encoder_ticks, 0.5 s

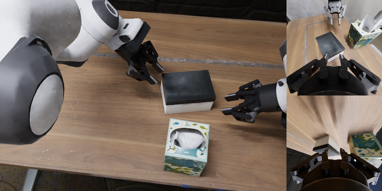R joints 0 13 -12 -135 67 128 -3, 513 -231 120, 21 66 -72, -96 29 -1, 40. L joints -12 34 3 -100 -53 116 87, 598 -4 126, -19 -67 -72, -94 32 -5, 41. Camera 88 -16 796, 54 5 -84, 10 -100 0
2052,2197,1907,515,2812,3501,2011,40,1906,2438,2082,911,1450,3363,3037,41

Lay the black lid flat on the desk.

2050,2236,1901,560,2811,3521,2055,40,1927,2540,2103,1074,1515,3283,2987,40
